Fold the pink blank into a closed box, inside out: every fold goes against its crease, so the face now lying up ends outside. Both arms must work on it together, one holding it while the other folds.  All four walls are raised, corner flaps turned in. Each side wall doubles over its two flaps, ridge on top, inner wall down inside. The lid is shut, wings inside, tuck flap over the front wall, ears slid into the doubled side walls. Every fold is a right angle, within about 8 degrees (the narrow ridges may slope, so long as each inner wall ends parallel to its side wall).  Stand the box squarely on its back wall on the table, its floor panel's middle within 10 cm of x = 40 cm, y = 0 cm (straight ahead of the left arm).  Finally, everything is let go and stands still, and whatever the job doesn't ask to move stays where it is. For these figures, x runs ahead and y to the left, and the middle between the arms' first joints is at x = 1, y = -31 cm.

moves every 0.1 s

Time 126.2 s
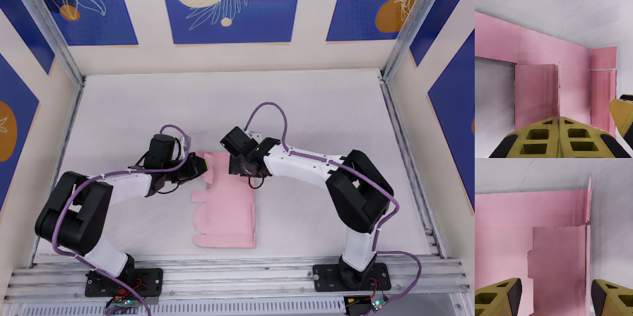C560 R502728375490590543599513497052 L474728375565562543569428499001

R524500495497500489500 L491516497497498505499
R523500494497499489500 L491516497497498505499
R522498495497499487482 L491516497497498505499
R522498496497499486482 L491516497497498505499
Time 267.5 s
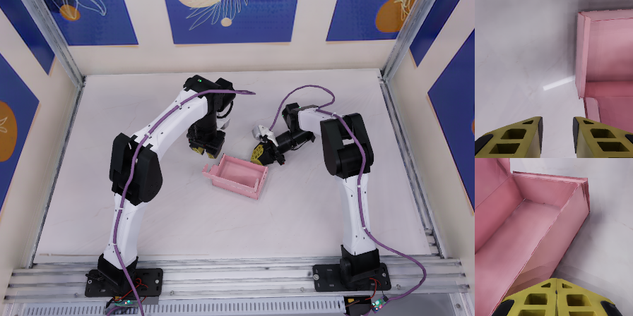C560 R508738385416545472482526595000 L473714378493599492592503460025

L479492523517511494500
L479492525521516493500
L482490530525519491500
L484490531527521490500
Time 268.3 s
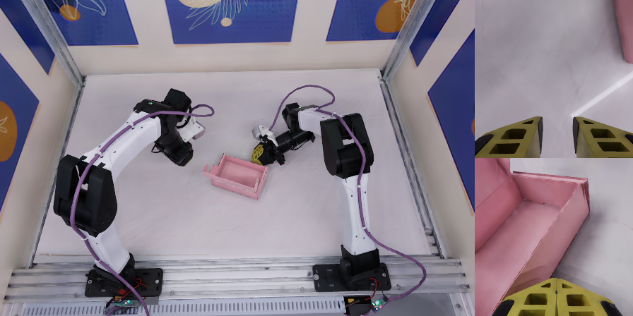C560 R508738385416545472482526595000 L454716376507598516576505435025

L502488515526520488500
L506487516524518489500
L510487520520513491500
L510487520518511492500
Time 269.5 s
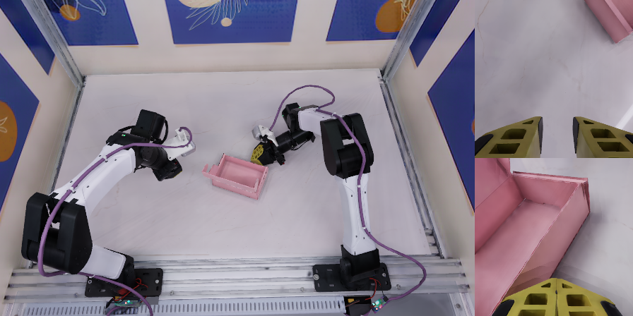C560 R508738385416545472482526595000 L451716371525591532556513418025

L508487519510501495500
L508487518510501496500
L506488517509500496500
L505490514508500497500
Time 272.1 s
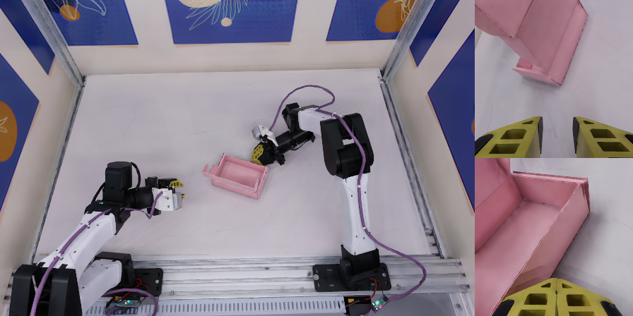C560 R508738385416545472482526595000 L459717351578548541507558419025

L533492491512515494500
L532494494507510496500
L531494497503504497500
L527498502
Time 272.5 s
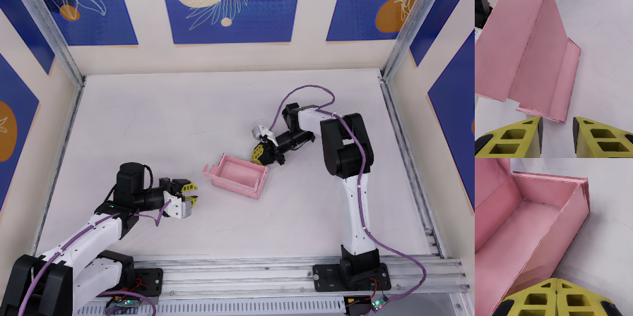C560 R508738385416545472482526595000 L470714348585540533499566425025

L523501505498496500500
L519503507497495500500
L515502508497495500500
L510501508498495500500
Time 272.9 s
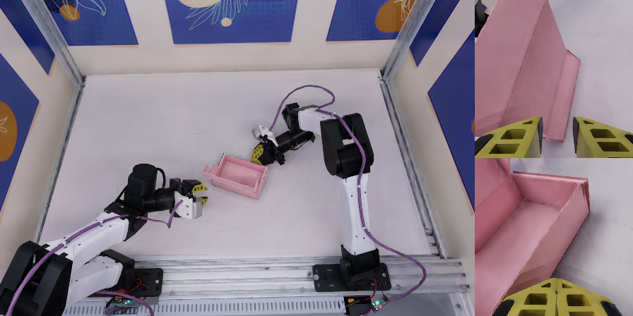C560 R508738385416545472482526595000 L476715347586540532498565424025

L509499507499495500500
L509498507499496500500
L511498506499496500500
L511499507499496500500
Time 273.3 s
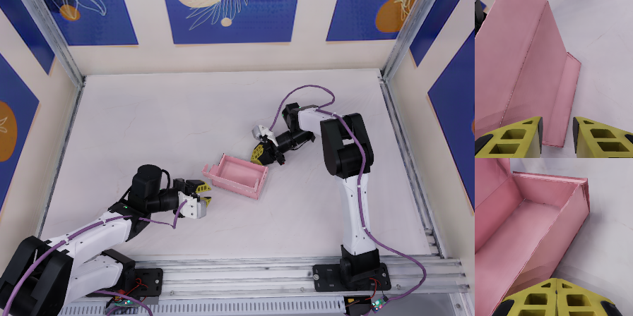C560 R508738385416545472482526595000 L479715347585541533499564424025

L511497507499497500500
L510496508500497500500
L508495509500497500500
L507493509501497499500
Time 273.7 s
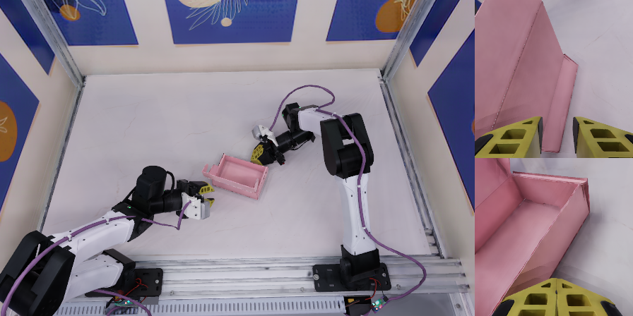C560 R508738385416545472482526595000 L480716347585542533499563423025

L505492509501497499500
L505492508501497499500
L505493507
L505493507
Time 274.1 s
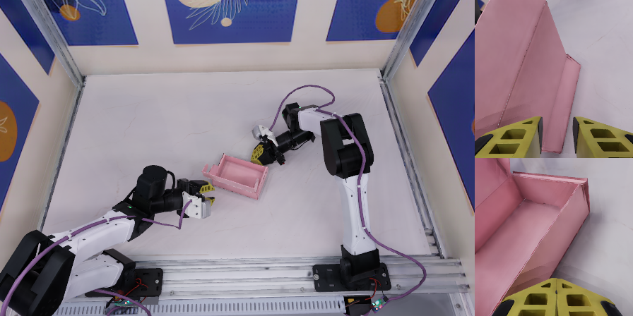C560 R508738385416545472482526595000 L481715348584541534500564423025

L504494507
L502497505
L501499502
hold
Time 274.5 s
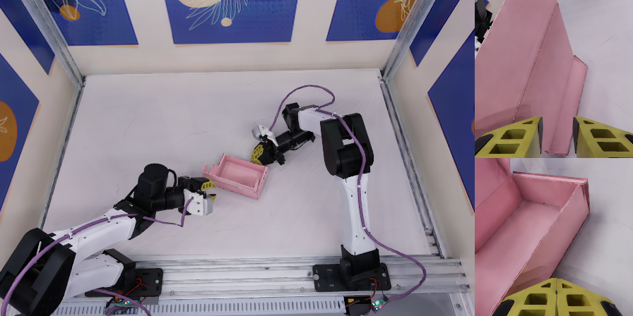C560 R508738385416545472482526595000 L481714349584541536501564423025

hold
hold
hold
L500500500500500500474
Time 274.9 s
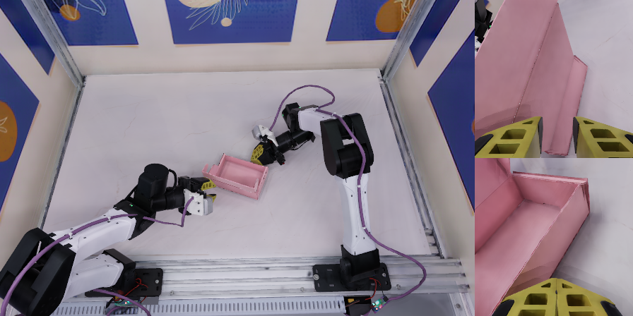C560 R508738385416545472482526595000 L481714349584541536502564423017

L500500500500500500474
L500500500500500500490
hold
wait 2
L509493510
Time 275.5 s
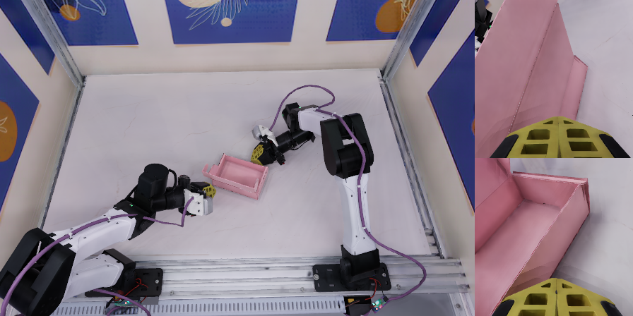C560 R508738385416545472482526595000 L482714350584541536501564423000

L518485520
L517485520
L516489523497498499500
L515496523492497499500
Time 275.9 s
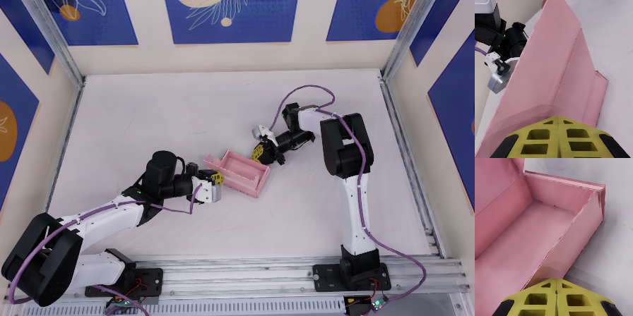C560 R508738385416545472482526595000 L488708357585539536502565424000

L515501524486494497500
L513501522481491494500
L509504518478490492500
L508504518476489491500
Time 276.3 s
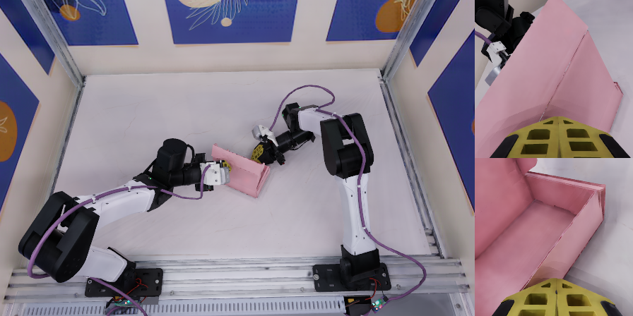C560 R508738385416545472482526595000 L492709364584541536512551415000

L508505519476488491500
L507505519476488490500
R514499507 L505507518476488490500
R527498514 L503509517477489490500
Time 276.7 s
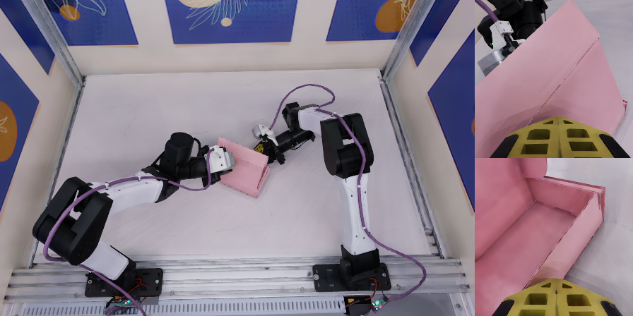C560 R508737385416545471482526595000 L495710369584542535523531408000

R529500514 L502507512482492492500
R536498512 L500504508489495495500
R536494506497499499500 L498500505494497496500
R527494501497497499500 L498499504497498498500
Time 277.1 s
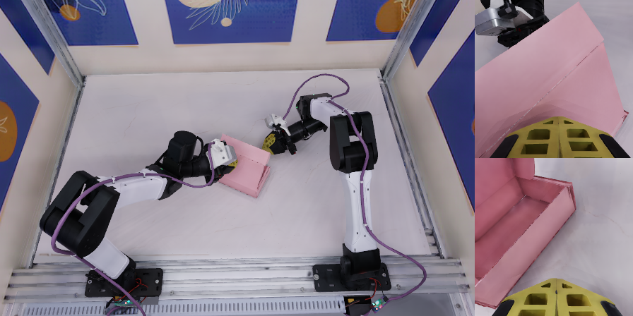C560 R519733394414544475484522596000 L497712371584542535531517406000

R520484498497497498500 L499503507493497496500
R515476494496497498500 L500507511488495495500
R510478493496497497500 L500508511488495495500
R509487492496498497500 L500511511489495495500
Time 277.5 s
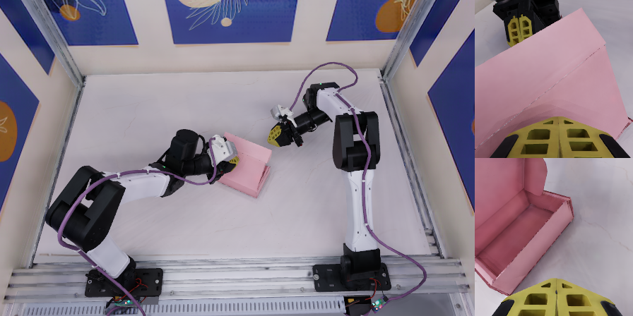C560 R521725395414544474482523596000 L497714374583543536536507407000

R508497492496498497500 L500512512491496495500
R507502492497498497500 L501515513494497496500
R507502495499499498500 L501516514496499497500
R506503496 L501516512
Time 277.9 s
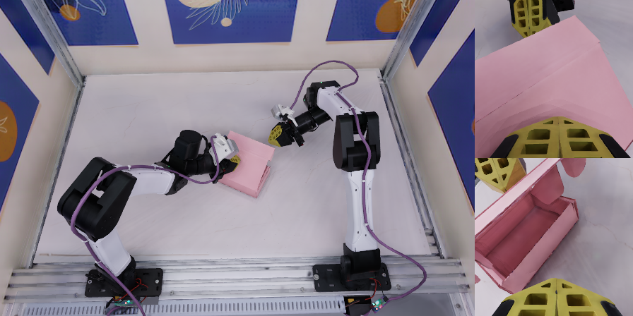C560 R522724394414544472482525595000 L498720377583543536539500408000

R506503496 L501516511
R506503496 L499510507
R504503496 L499510505
R502502496 L498509505
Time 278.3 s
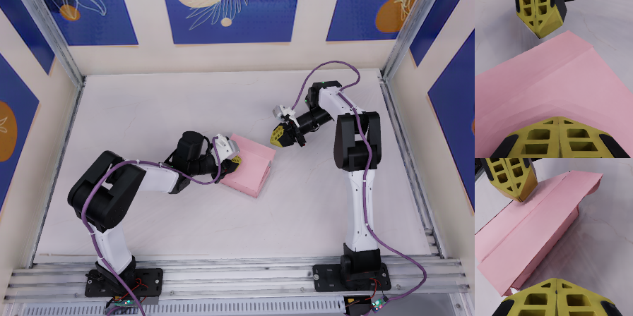C560 R523725394415545472482525595000 L499724379583543536540500408000

R500501497 L498511504
L497510503
L497508502
L497508501
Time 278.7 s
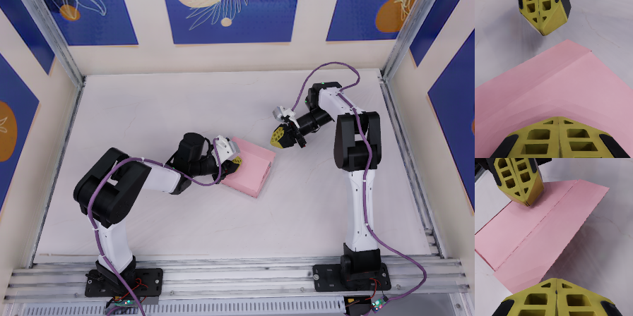C560 R524725393415545472482526595000 L500726379583542536540501408000

L496511501
R499498500 L496513500
R500498500 L495513499
R500498500 L495510499
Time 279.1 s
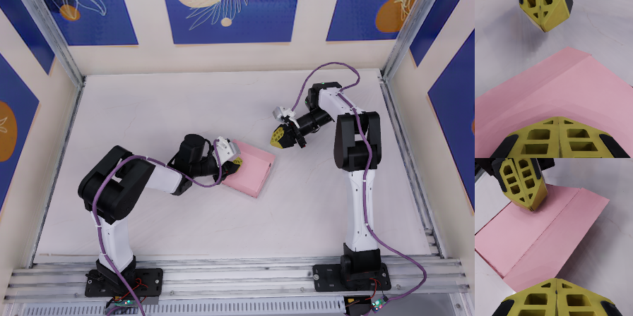C560 R524725393415545471482526595000 L500728380583542536539501408000

R500498500 L495507498
R499498501 L495507497
R499498501 L494507497
R500498501 L494507497
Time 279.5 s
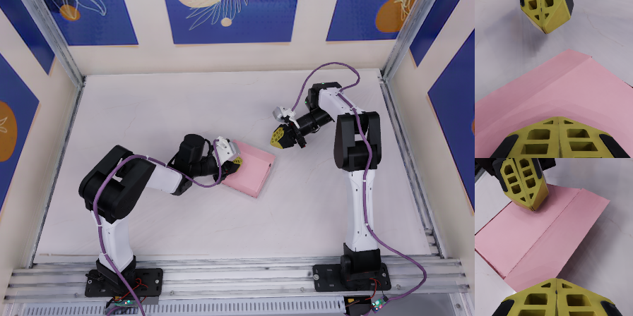C560 R524726393415545471482526595000 L500728381584541536539501408000

R500498501 L495508497
R499498501 L496508496
R499498501 L498506495
R500498501 L498504496
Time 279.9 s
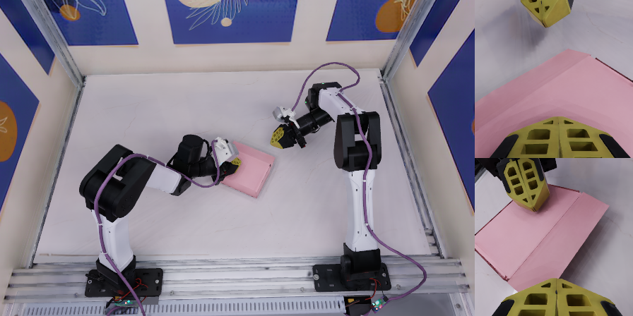C560 R524726393415545471482526595000 L499729380584541535539500408000

R500498501 L498502498
R500498501
R499498501
R500498501
R500498501
R500498501
R500498501
R499498501
R499498501
R500498501
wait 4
R506499495500499501500 L496493490500502500500
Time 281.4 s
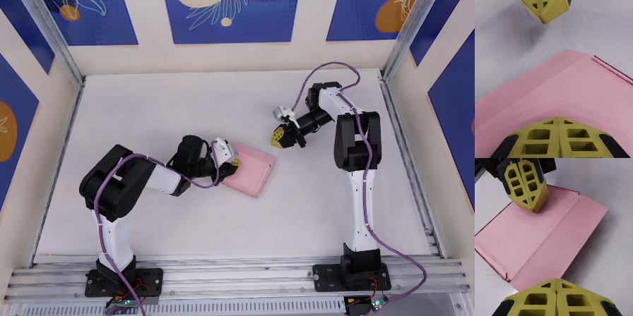C560 R524725393415545471482526595000 L499730379584541535539499408000

R513499490500499502500 L492486480500504500500
R519500485500499503500 L486486467500506500500
R524502482500499503500 L485486460501508500500
R518504484 L491489469501507499500
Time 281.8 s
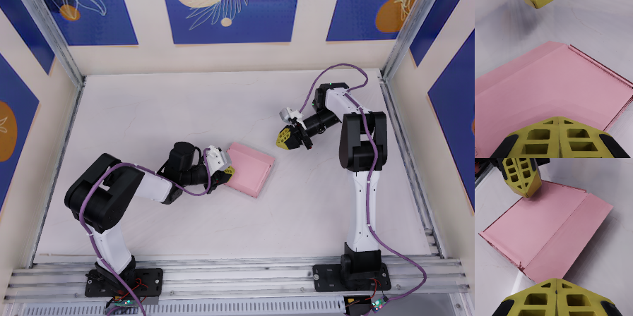C560 R529724391414543472481523595000 L494728370585542532535499406000

R516505483499498502500 L491491468501507499500
R515506482498498502500 L491493468501507499500
R514505482498498502500 L491492470501507499500
R511505487497499501500 L497490483502505499500
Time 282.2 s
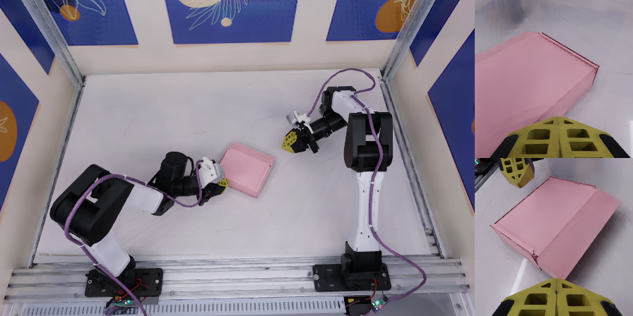C560 R533724388413541472480521596000 L490728361586542527531499405000

R507505490497499500500 L501491494501504499500
R503505490497498500500 L502503497
R502505490496499500500 L502512497
R502505490495499499500 L502517497
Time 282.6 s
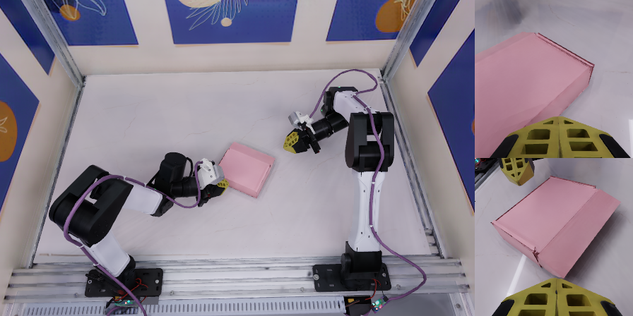C560 R533724388413541473479519596000 L490729360587543526530498404000

R502505490495499499500 L502518498
R502504492496499499500 L503511500503502498500
R502503494496499499500 L504503503504502497500
R502502496497500499500 L505498503505502497500
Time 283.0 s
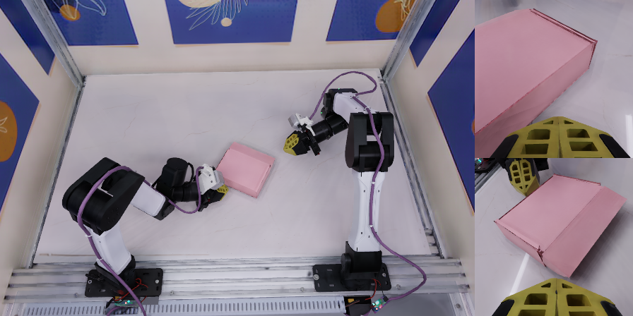C560 R533724386413541471478520595000 L489735359586544525530497404000

R502501496497500499500 L504495503504502497500
R502501496497500499500 L505495504503502498500
R501500498 L506497506502502498500
R500499498 L507497506
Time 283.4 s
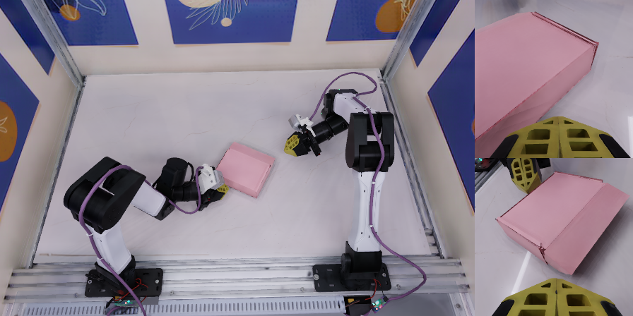C560 R534725386414541471478521595000 L489735359586543526529498404000

R500499498 L508497509502501499500
R500499498 L510493513503501498500
R500499498 L510492514503501498500
R500498498 L509494511503501498500
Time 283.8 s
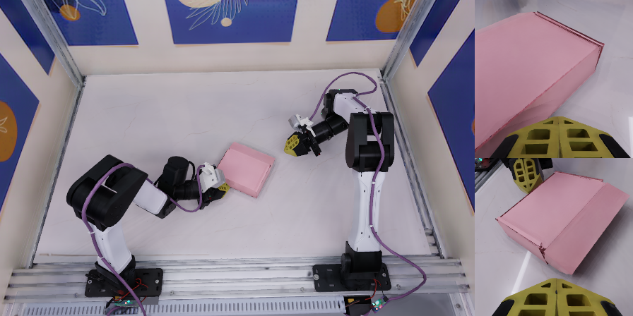C560 R534725386414541471478521595000 L490735361587543526529498404000

R500499498 L507495507502501498500
R500499498 L506496506
R500498498 L506494507502501498500
R500498498 L506494507503501498500
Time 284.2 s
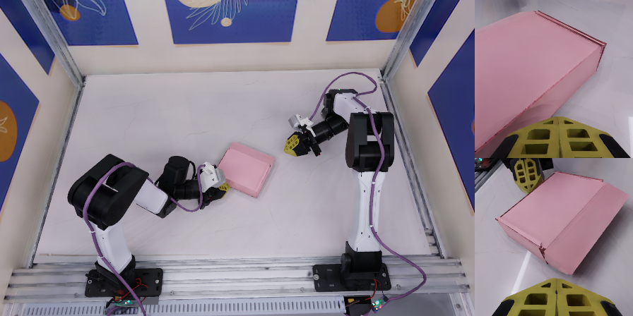C560 R534725386414541471478521595000 L490735362587543526529498404000

R500499498 L506494506503502498500
R500499498 L505495504
R500498498 L503497501
R500498498 L502498499
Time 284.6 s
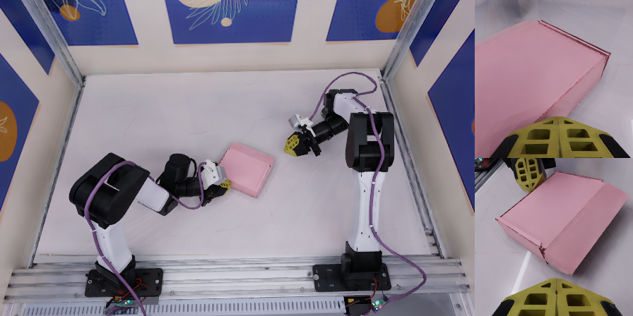C560 R534725386414541471478521595000 L492734363587541526528499404000

R500499499
R500499498
R500498498
R500499498
R500499498
R500498498
R500499498
R500499498
R500499498
R500499498
R500498498
R500499498
R500499498
R500499498
R500498498
R500499498
R499502496500504499500 L485498501499503502500
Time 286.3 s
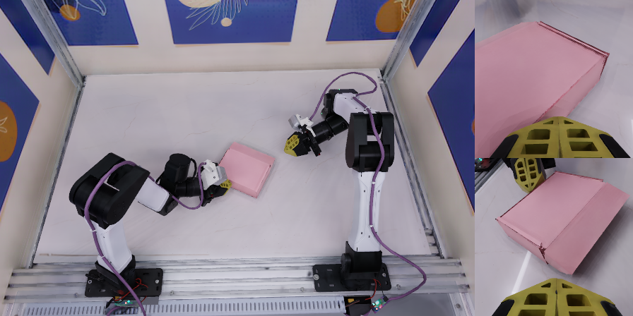C560 R534725385414541471478523595000 L492734363588541525527500404000

R498506493502509498500 L470495502499506504500
R497509495506512497500 L461493502499508506500
R496512511517514496500 L460491507499511506500
R495516523523515496500 L463494507497514507500
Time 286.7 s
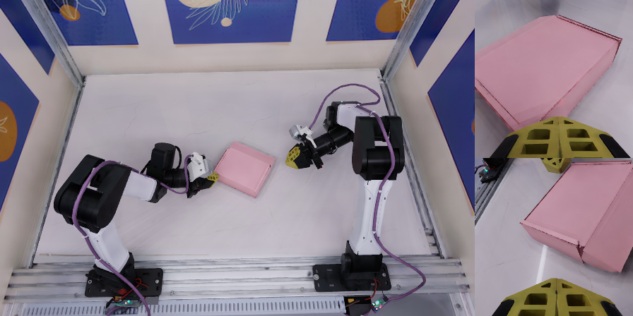C560 R534726374414543474489535593000 L481731369587544523524505403000

R494519527524515497500 L464500506494515507500
R492519529525515497500 L475507508492516508500
R491518531526515496500 L488515509489517508500
R492514533527514496500 L496519506487515507500
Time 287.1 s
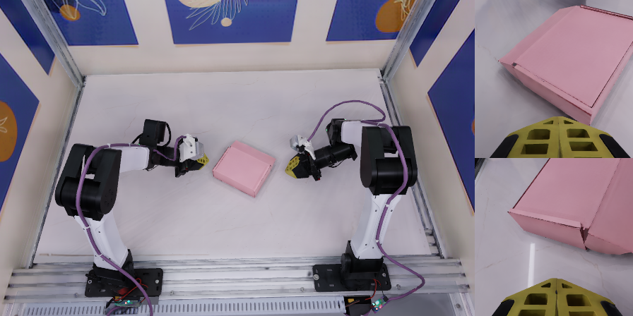C560 R534731370414550488506533594000 L474729382585550515511511401000

R490511536528513496500 L504518506487514507500
R488509538528513496500 L508515507487512507500
R487507537528512496500 L512514509488511506500
R489502539527509497500 L509513500488508506500
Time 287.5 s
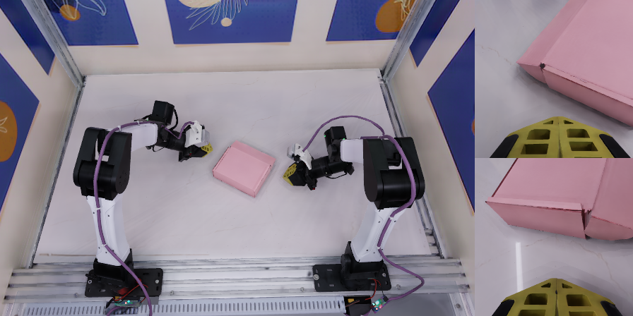C560 R532737368417556500519528594000 L477731393584554506500512401000

R489496543527508498500 L511516491487508506500
R489493544527507498500 L512516488487507506500
R488492540526506499500 L512517491488506506500
R488490538525505499500 L509517491489505506500
